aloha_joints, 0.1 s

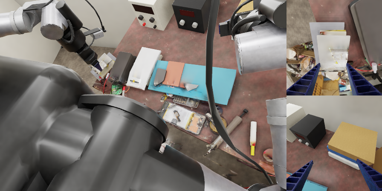R joints 0 -49 -13 -126 -51 60 -86, 448 -322 224, 79 21 -57, 27 -96 2, 103. L joints -61 69 -73 -109 74 71 58, 314 249 66, 0 0 -100, -45 -89 0, 62. Camera 16 -334 705, 28 43 -86, 32 -88 -34
[-1.066, 1.208, -1.268, -1.909, 1.290, 1.246, 1.019, 0.60, -0.001, -0.853, -0.229, -2.200, -0.894, 1.046, -1.499, 1.00]

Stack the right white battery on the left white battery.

[-1.061, 1.202, -1.272, -1.902, 1.282, 1.238, 1.021, 0.48, -0.001, -0.853, -0.229, -2.200, -0.894, 1.046, -1.499, 1.00]
